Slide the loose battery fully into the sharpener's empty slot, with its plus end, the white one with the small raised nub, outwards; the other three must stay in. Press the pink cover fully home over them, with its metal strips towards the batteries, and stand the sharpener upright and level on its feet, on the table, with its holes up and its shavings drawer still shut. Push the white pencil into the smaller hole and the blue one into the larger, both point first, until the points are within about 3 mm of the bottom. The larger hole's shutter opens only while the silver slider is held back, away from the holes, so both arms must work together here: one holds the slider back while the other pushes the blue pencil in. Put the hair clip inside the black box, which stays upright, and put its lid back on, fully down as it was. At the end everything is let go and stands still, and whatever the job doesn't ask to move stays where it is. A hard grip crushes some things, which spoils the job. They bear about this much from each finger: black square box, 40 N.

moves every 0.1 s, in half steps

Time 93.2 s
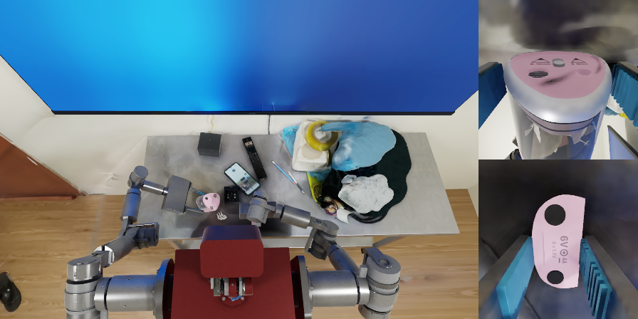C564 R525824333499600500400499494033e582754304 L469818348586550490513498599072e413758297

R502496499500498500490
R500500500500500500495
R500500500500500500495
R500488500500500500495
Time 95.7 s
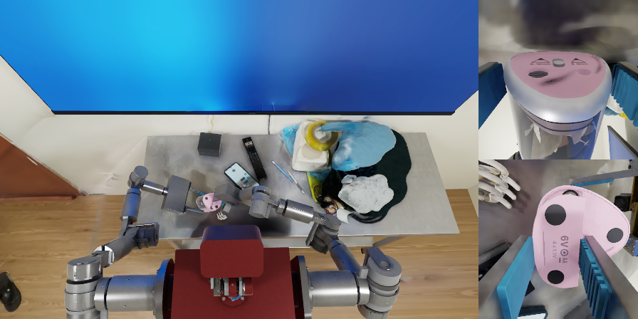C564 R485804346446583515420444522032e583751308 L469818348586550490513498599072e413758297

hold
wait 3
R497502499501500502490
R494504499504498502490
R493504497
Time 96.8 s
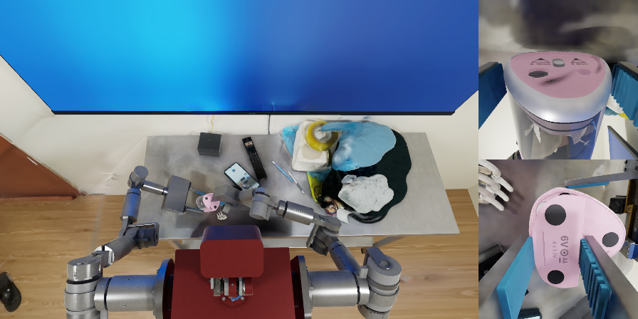C564 R483805346444581516421442519032e584751308 L469818348586550490513498599072e413758297

R496506501e501490509
R497504502
R497504499
R496506501
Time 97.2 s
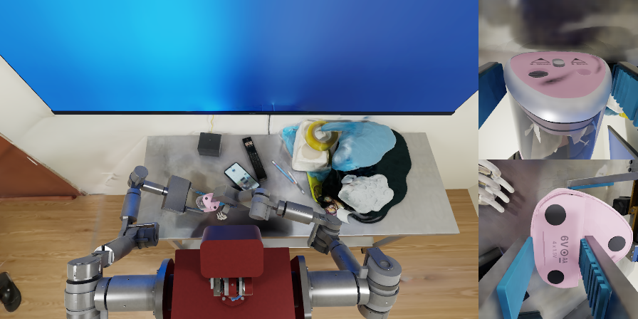C564 R483806346444581516421442519032e584751308 L469818348586550490513498599072e413758297

R498504501
hold
R500500500500500500514
R500500500500500500514
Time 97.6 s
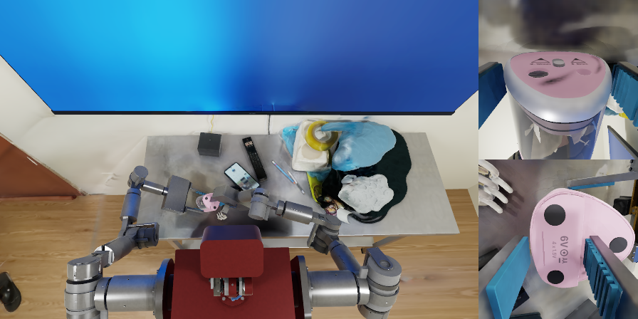C564 R482806346444581516421442519042e584751308 L469818348586550490513498599072e413758297

R500500500500500500506
hold
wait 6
R507494495
R516488491
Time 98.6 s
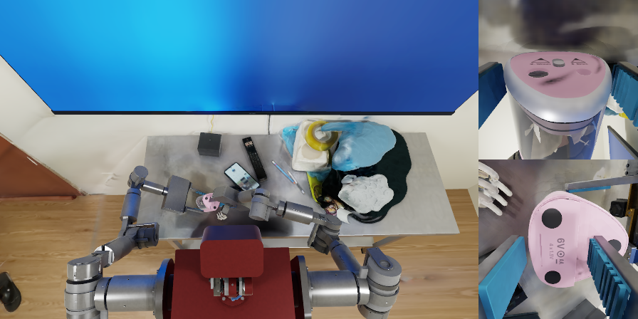C564 R483805345443581516421441518045e584751308 L469818348586550490513498599072e413758297

R512492496499500498460
R503498501500500500460
R500500500500500500478
R500500500500500500495
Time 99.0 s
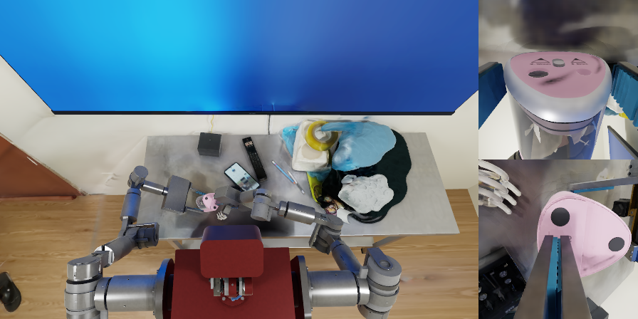C564 R484805345444581515421442519000e585751308 L469818348586550490513498599072e413758297

hold
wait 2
R497504499
R496506501
R496508501
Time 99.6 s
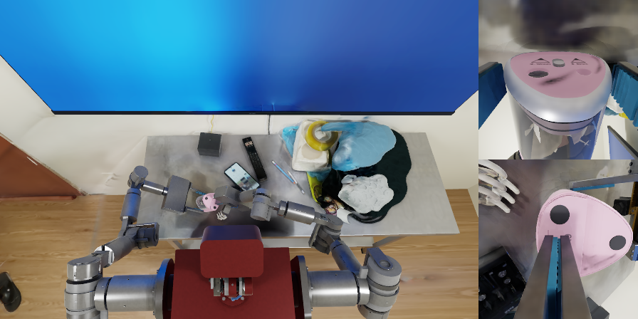C564 R484805346444581516421442519000e585751308 L469818348586550490513498599072e413758297

R496508501
R496506501
R496506501
R496508501
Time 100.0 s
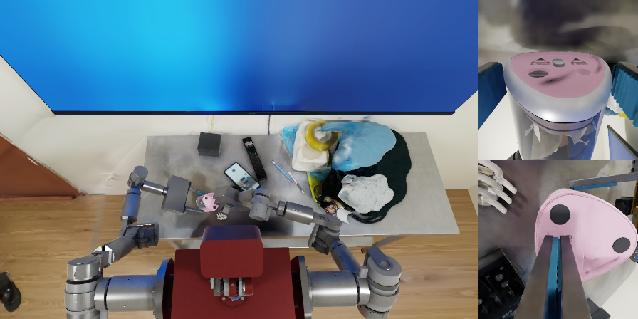C564 R483806346444581516421442519000e584751308 L469818348586550490513498599072e413758297

R493508500e498492508
R496504501e501492509
hold
hold
